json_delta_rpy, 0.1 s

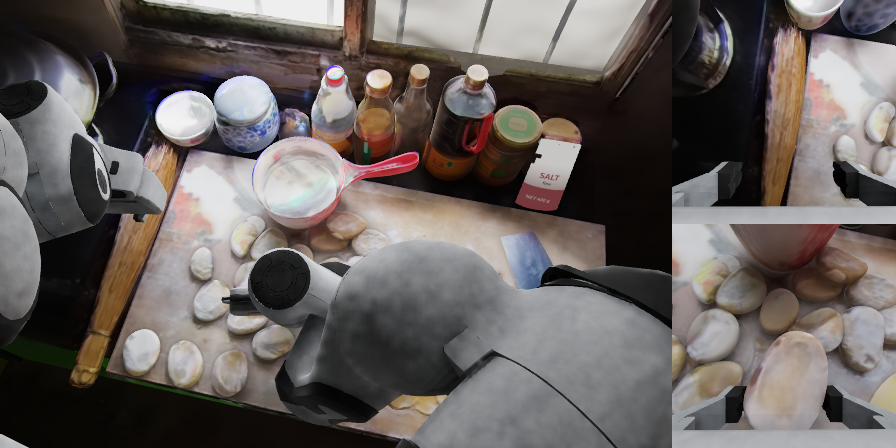R 341 137 49, 21 3 -98, 23 -97 2, 62. L 401 455 132, 0 0 -100, 17 -99 0, 78. Camera 85 23 889, 44 9 -89, 20 -98 0

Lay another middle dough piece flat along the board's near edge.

{"right": {"position": {"x": -17.4, "y": 1.4, "z": 0.2}, "rotation": {"roll": 0.6, "pitch": -0.3, "yaw": 5.6}, "grip": 0.79}}
